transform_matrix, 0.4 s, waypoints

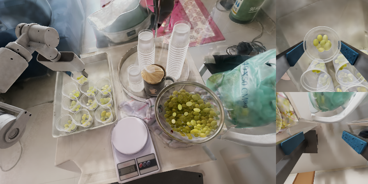R 410 -421 169, 0 1 -100, 1 -100 -1, 94. L 647 422 57, 20 1 -98, 1 -100 -1, 75. Camera 254 2 631, 47 15 -87, 12 -99 -11
right matrix: 1.000 0.008 -0.003 0.410 0.008 -1.000 0.007 -0.421 -0.003 -0.007 -1.000 0.169; gripper: 0.094
left matrix: 0.979 0.009 0.203 0.647 0.007 -1.000 0.009 0.422 0.203 -0.007 -0.979 0.057; gripper: 0.075

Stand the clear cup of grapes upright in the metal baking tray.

right matrix: 1.000 0.009 -0.002 0.410 0.009 -1.000 0.007 -0.421 -0.002 -0.007 -1.000 0.169
left matrix: 0.979 0.009 0.202 0.646 0.007 -1.000 0.009 0.422 0.202 -0.007 -0.979 0.056; gripper: 0.086
